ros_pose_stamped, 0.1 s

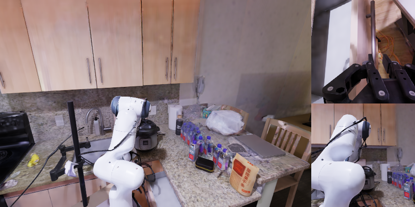R 223 116 -56, 14 -65 -74, -79 38 -48, 24. Camera -264 -537 836, 66 69 -29, 73 -69 0
pose: {position: {x: 0.2230, y: 0.1158, z: -0.0560}, orientation: {x: 0.439, y: -0.824, z: 0.343, w: 0.100}}
gripper: {position: 0.0243}

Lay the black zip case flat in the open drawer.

pose: {position: {x: 0.2575, y: 0.1118, z: -0.0015}, orientation: {x: 0.382, y: -0.856, z: 0.331, w: 0.107}}
